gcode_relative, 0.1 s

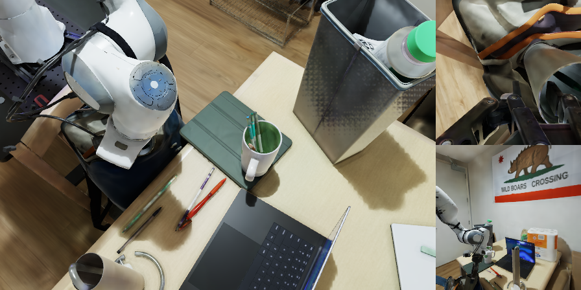R 451 -84 100, -43 -12 -89, 39 87 -30, 35. Camera 837 -195 758, -28 34 -90, 78 62 -1

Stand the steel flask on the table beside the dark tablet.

G91 G1 X-0.1 Y0.3 Z0.1 A0.0 B0.0 C0.0 S34.4
